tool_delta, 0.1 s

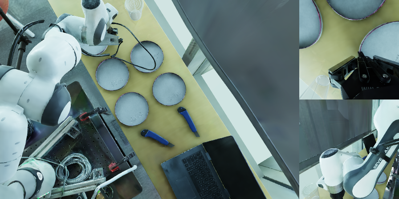R -214 1137 474, 1 100 0, -100 1 -7, 3. Camera 1185, 0 99 14, 100 0 0

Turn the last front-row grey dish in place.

R477503505499500471497
